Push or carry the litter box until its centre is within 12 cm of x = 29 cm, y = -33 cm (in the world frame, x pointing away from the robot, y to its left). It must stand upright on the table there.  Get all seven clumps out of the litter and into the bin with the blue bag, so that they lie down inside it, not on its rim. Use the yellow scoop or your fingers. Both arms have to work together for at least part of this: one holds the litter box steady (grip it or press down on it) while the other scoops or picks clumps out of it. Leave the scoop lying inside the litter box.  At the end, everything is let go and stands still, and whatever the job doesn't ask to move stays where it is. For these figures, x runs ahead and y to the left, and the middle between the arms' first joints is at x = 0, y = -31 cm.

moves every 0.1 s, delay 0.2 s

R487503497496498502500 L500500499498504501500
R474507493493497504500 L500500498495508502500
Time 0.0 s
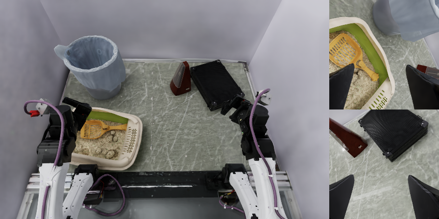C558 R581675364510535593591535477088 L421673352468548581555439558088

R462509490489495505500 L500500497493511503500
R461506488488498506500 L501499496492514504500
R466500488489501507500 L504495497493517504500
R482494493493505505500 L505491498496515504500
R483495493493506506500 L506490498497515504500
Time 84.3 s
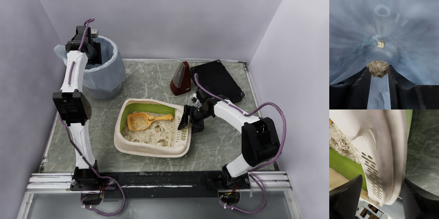C558 R532718355447585503584553492060 L418689438492576565600503509029

L494512518504501499490
L495510517505501499490
L495512517504500498490
L495511516504500498490
L495510514504500498490
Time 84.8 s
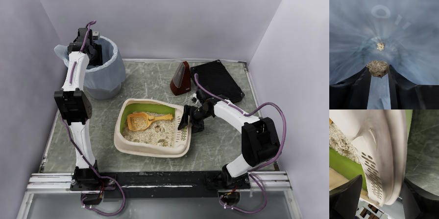C558 R532718355447585503584553492060 L418692439493576564600503508029

L495508513504500498490
L495506512504500498490
L495505512504500498490
L495505511504500499490
L495505510503500499490
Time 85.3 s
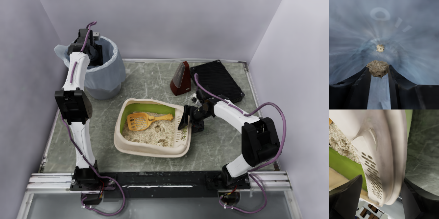C558 R532718355447585503584553492060 L418693440493576565600502508029

L497505508
L500502506
L501499503
L501495502
L501494500
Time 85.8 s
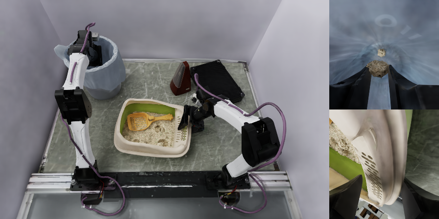C558 R532718355447585503584553492060 L417696443494575566600501508029

L501495499
L501495499
L501495499
L501495499
L501496499
L500495499
L501496499
L500496499501500500516
L500496499501500500516
L501496499500500500515
L501496499
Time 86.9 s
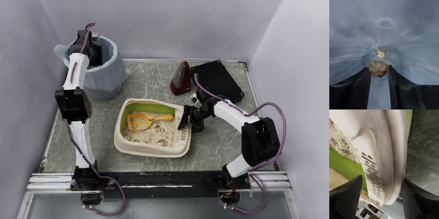C558 R532718355447585503584553492060 L417696443494575566600501508042

L501496499
L500497499
hold
L501486494501501500500
L501473490503501500500
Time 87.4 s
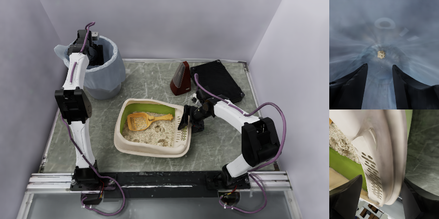C558 R532718355447585503584553492060 L417696443494575566600501508043

L502453481504502500500
L503434474507503500500
L506424466508504500500
L509424461507504500500
L514435454504505500500
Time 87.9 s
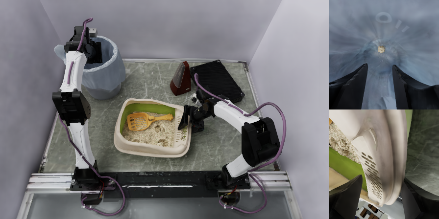C558 R532718355447585503584553492060 L418681437495572570600501506043

L519448451502506500500
L523470450497506500505
L525485453495506500505
L527497457493506499500
L518509472492504499500
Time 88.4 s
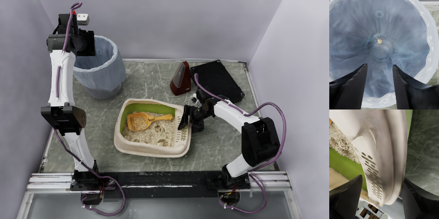C558 R532718355447585503584553492060 L423654420498564577600502501048

L518514473491504500505
L521517472491504500505
L525518465490504500500
L519513472493503500500
L521512472493503500505
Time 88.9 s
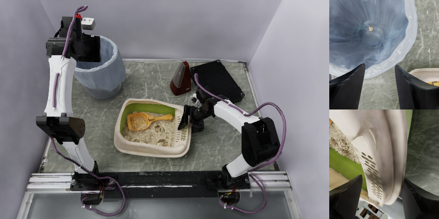C558 R532718355447585503584553492060 L431654408504569572600501494052

L520517472491502500505
L523525468488502501500
L516524476489500501500
L518525475489501501500
L518527474488500502500
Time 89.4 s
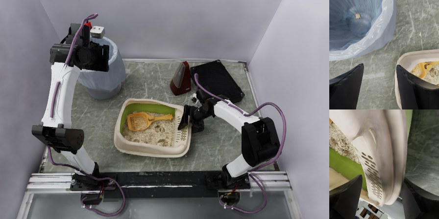C558 R532718355447585503584553492060 L442655396510573567599501485057

L521532470486500503500
L516527477488500502500
L518528476488500502500
L516531475488500503500
L520535470486500504500
